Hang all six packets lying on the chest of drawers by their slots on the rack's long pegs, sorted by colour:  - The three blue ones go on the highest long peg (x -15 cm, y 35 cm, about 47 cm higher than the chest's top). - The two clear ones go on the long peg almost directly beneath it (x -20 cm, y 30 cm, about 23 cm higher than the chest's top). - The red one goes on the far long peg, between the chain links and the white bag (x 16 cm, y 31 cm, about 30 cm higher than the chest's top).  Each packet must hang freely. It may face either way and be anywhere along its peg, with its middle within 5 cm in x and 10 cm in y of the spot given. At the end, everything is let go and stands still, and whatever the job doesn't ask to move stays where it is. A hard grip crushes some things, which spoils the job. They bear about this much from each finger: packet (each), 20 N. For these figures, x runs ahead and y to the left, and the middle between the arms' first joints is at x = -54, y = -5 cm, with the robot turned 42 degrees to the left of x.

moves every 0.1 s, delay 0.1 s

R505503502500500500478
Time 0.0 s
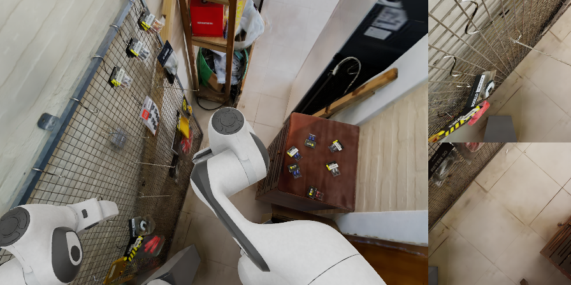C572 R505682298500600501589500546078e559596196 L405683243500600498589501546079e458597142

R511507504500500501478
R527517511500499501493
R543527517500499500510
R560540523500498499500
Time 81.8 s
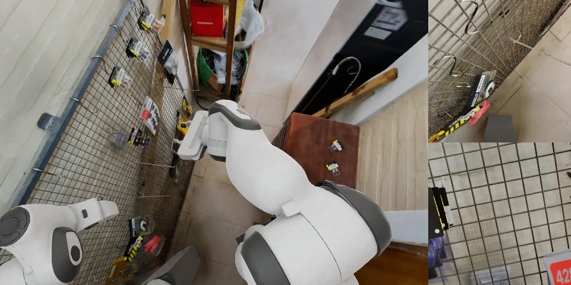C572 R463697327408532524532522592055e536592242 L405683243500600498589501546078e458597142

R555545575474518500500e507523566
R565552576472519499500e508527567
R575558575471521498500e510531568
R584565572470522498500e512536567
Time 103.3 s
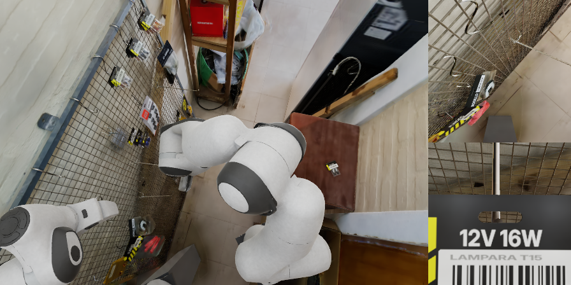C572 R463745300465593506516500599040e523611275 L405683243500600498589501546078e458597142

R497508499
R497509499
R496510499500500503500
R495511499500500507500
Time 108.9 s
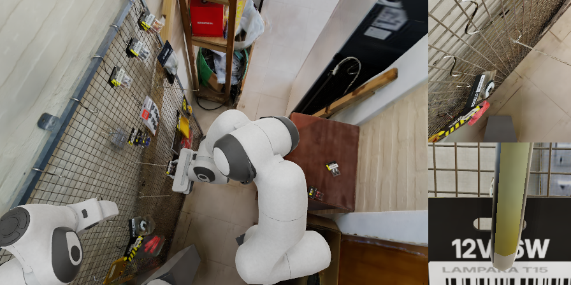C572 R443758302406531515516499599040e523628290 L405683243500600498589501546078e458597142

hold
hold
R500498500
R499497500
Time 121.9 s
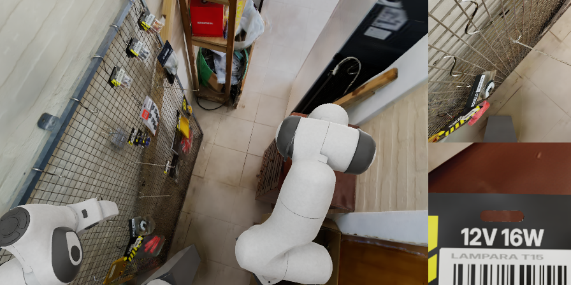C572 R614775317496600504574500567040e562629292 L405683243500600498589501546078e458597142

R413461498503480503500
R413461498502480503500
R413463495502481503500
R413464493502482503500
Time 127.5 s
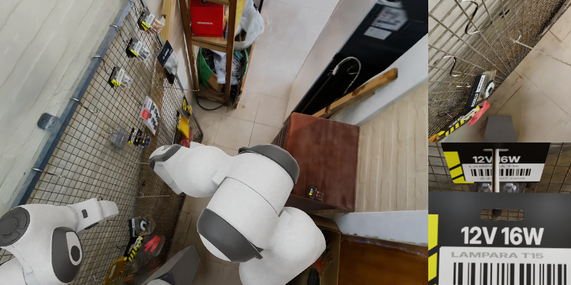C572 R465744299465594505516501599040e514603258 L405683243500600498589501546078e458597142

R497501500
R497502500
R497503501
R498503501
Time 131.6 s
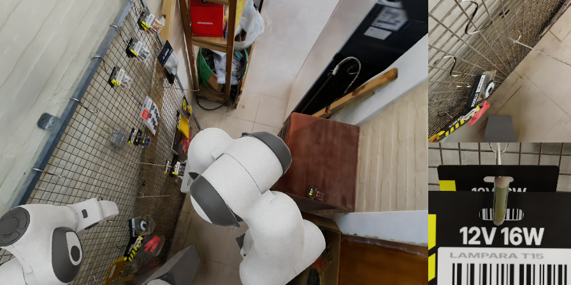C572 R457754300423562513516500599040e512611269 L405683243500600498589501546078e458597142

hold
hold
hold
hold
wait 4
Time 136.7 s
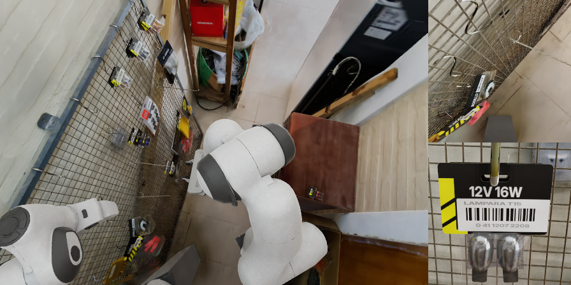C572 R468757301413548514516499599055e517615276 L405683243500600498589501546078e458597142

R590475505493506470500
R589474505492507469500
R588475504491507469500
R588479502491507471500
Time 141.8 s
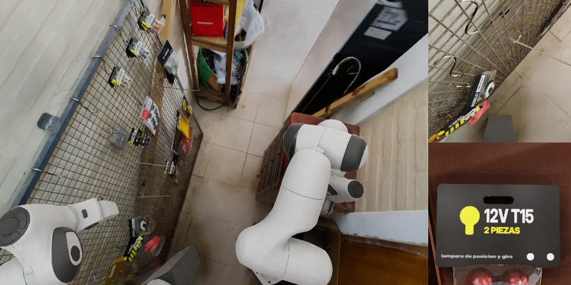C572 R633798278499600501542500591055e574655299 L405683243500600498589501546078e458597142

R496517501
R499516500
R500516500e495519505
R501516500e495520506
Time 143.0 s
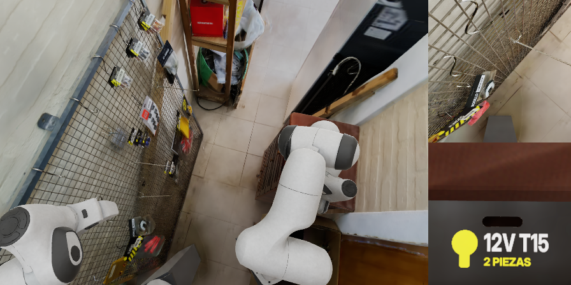C572 R632804278499600500542500591055e572660300 L405683243500600498589501546078e458597142

R501504499500501500495
R501502499500501500495
R500501500500501500495
R500500501500501500495
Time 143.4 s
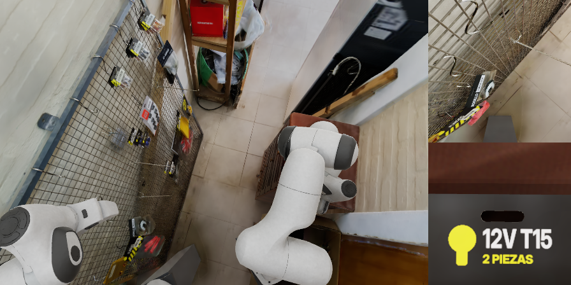C572 R632805278499600500542500591040e573662300 L405683243500600498589501546078e458597142

R500499501500501500496
hold
hold
R499499500500500500508
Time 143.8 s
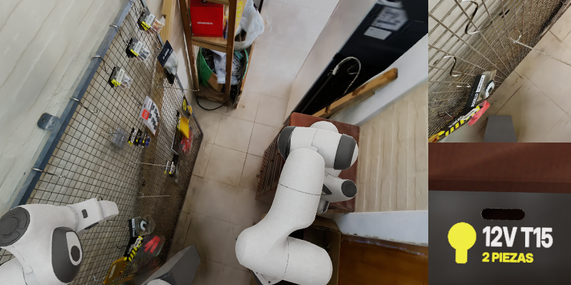C572 R632805278499600500543500590040e573662300 L405683243500600498589501546078e458597142

hold
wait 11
R498492500
R497486500
R492468504
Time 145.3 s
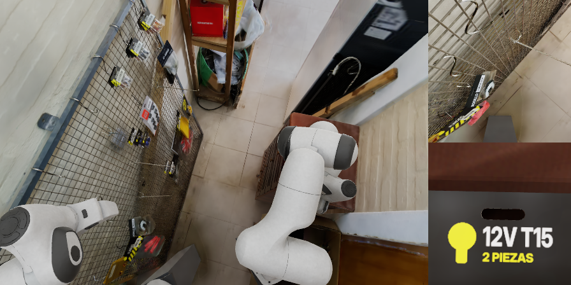C572 R632805278499600500543500590040e572661300 L405683243500600498589501546078e458597142

R488451507
R476438522501499502500
R466430534502498504500
R455436550503496506500
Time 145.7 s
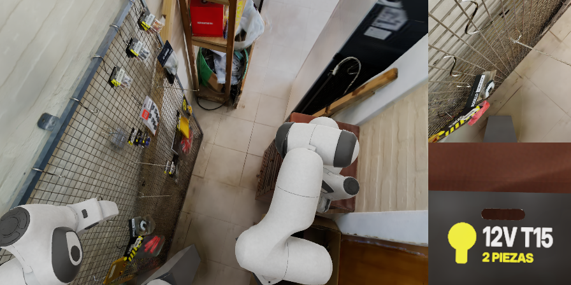C572 R629792282499600500542500591040e566650300 L405683243500600498589501546078e458597142

R448445559503495507500e457437484
R445454563503495508500e458448484
R446460563503495508500
R448464563502495509500
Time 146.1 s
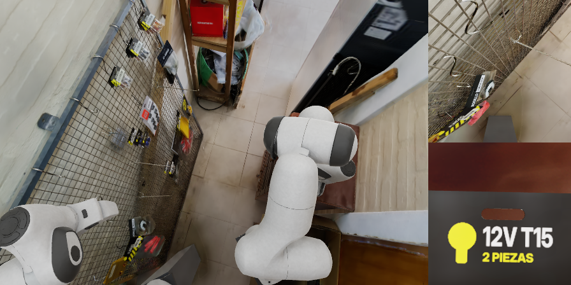C572 R615779300493600503538499593040e555635296 L405683243500600498589501546078e458597142

R451465562502495509500
R453464562503495509500
R455464563503495509500
R456464565503495508500
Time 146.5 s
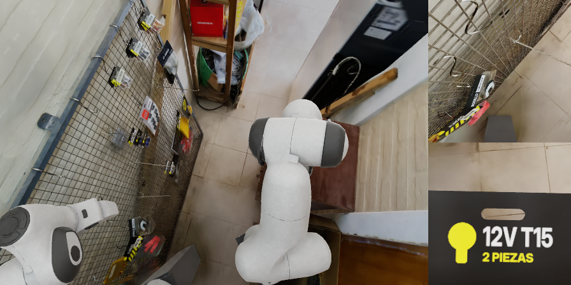C572 R598770319484599505532500595040e545626292 L405683243500600498589501546078e458597142

R457465567503495508500
R457466568502495508500
R456467568502494509500
R455468566502494510500
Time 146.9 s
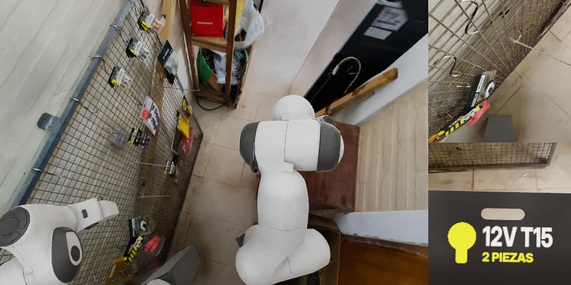C572 R582760339475596507527500596040e539621288 L405683243500600498589501546078e458597142

R454468565503495511500
R451470563503495513500
R447471561504496514500
R443472558504496516500
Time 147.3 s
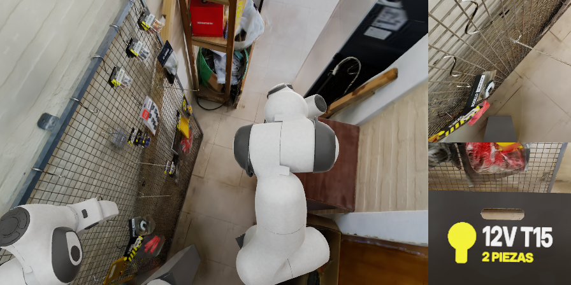C572 R565751357462592509522500598040e535620287 L405683243500600498589501546078e458597142

R440473556504496518500
R437474554504497521500
R436475554505498523500
R437478553505498524500
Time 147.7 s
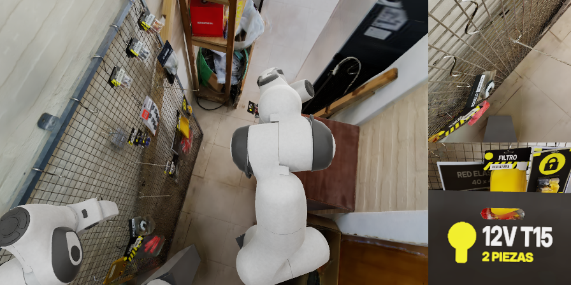C572 R539742373442581509517501599040e534621287 L405683243500600498589501546078e458597142

R438481552505499524500
R439487546505499522500
R440491541504499520500
R443497533503500517500
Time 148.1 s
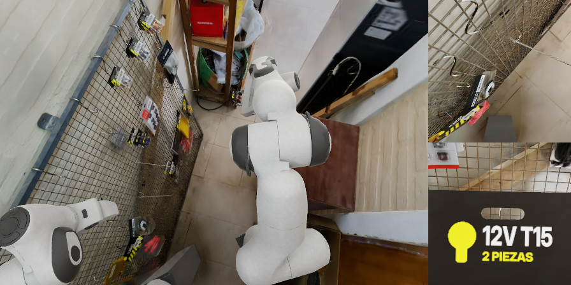C572 R519736383426567511515500599040e534624290 L405683243500600498589501546078e458597142

R447500528503500515500
R462501522502501511500e506518513
R475501517502501508500
R492500515502501505500
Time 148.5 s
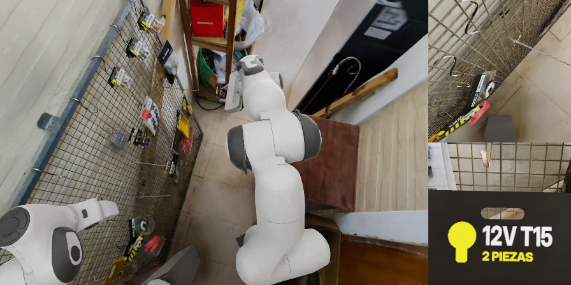C572 R501736387418556510513501599040e532628292 L405683243500600498589501546078e458597142

R503499515502502503500
R509498515502502502500
R509498514502502501500
R508498513502502501500
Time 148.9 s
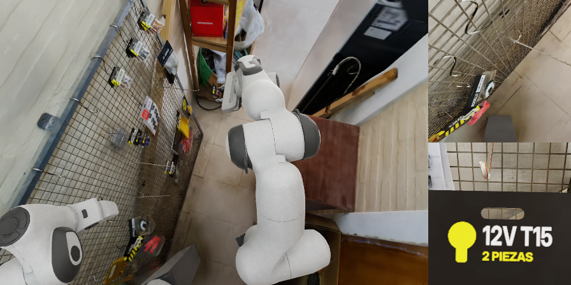C572 R498736388416554510513502599040e532629293 L405683243500600498589501546078e458597142

R507499512
R506500510
R505501507
R502502504
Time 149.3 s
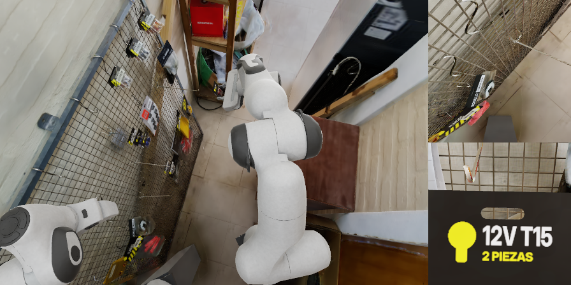C572 R500735391416552512515501599040e534630294 L405683243500600498589501546078e458597142

hold
hold
hold
hold
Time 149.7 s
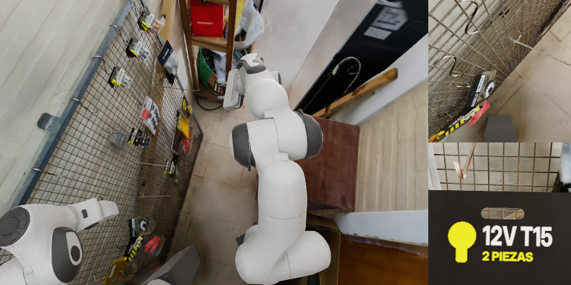C572 R500736391416552513515500599040e534631294 L405683243500600498589501546078e458597142

hold
R501499498
R501499498
R501499498
R501499498
R501499498
R499498497500500497500
R498497496499500494500
R494495494498500487500
R490491491496500481500
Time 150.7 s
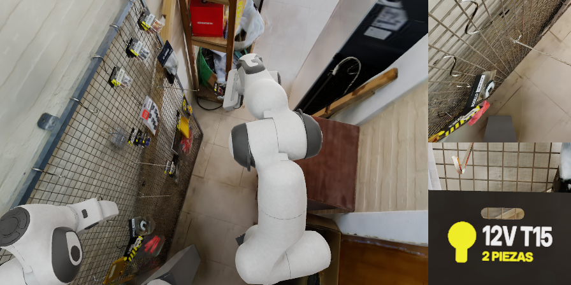C572 R500737392419557513515499599040e532630293 L405683243500600498589501546078e458597142

R486486486494500472500
R483483483493501466500
R483482481493502467500
R485483481494502470500
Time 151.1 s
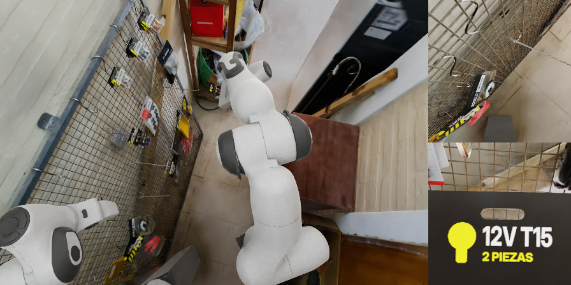C572 R495734390440580508512499599040e524626289 L405683243500600498589501546078e458597142

R492489483495503478500
R500494486496503484500
R506498490497503491500
R508500492498503495500
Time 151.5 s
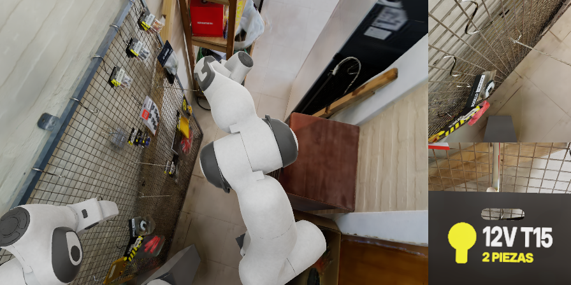C572 R491731387457590506512499599040e516622283 L405683243500600498589501546078e458597142

R508500493498503498500
R506499493498503499500
R503499493498502499500
R502499493
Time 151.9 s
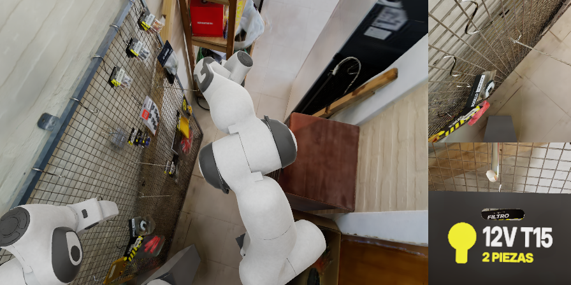C572 R493731387458591506513499599040e516622283 L405683243500600498589501546078e458597142

R501498494
R500498495
R500498497
hold
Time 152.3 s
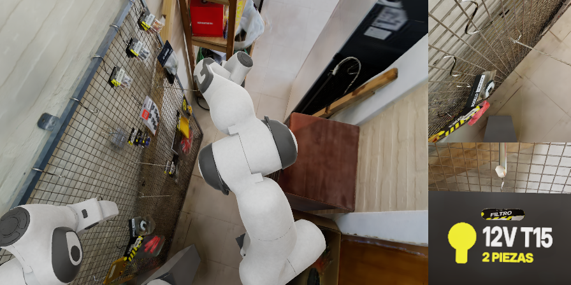C572 R493731386459591506514500599040e516621282 L405683243500600498589501546078e458597142

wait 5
R498500501
R495499502
R492499502
R490498503
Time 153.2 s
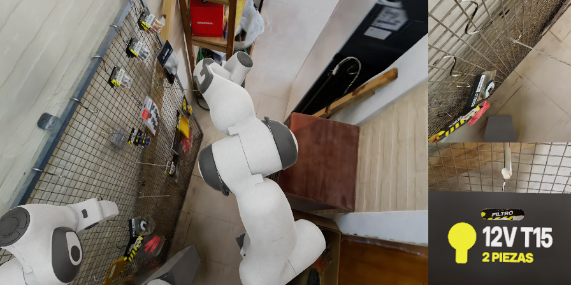C572 R493730385459591505514501599040e516621282 L405683243500600498589501546078e458597142

R489499504
R489500505
R490502506
R491503507
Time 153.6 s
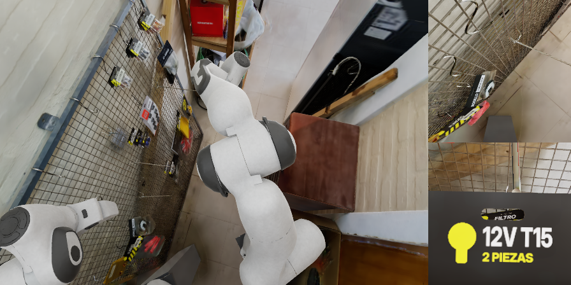C572 R490730384459591505514501599040e515621281 L405683243500600498589501546078e458597142

R493504507
R495504508
R496504508
R496504508
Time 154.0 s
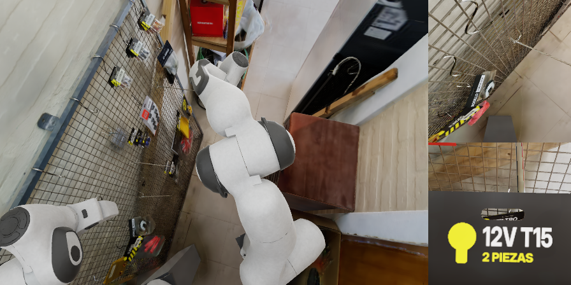C572 R489730384459591505514501599040e514621281 L405683243500600498589501546078e458597142

R497504508
R497504508
R497504507
R497504506
R498504504
R500502502
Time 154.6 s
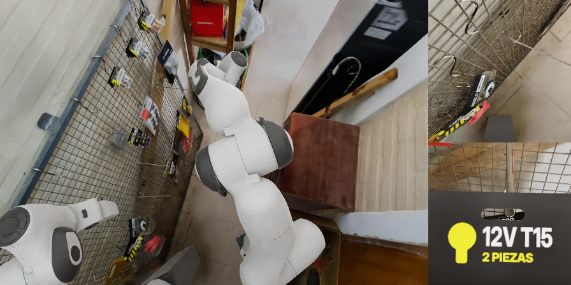C572 R488731386459591506514500599040e514622282 L405683243500600498589501546078e458597142

hold
hold
R501498500
R501498499
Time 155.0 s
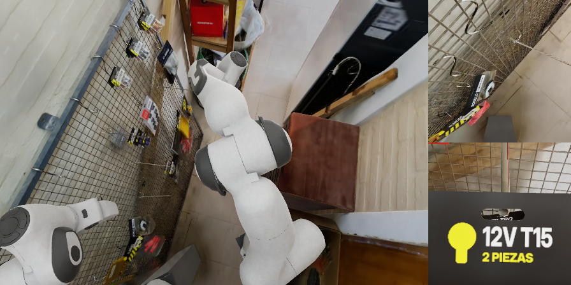C572 R488731386460591506514500599040e514623282 L405683243500600498589501546078e458597142

R500498499
R500498499
R499498498
R499498498
R499498498
R500498499
R500498499
R499499499
R498500499
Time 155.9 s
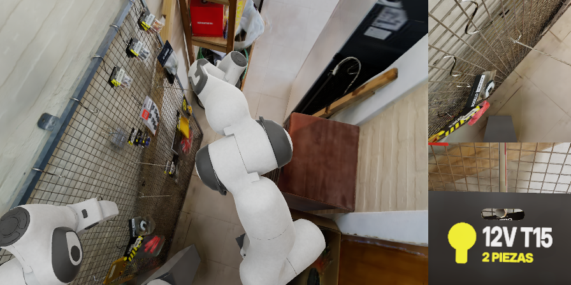C572 R488731386459591506515500599040e514623283 L405683243500600498589501546078e458597142

R498501499
R497502499
R497503499
R497503500
R497503500
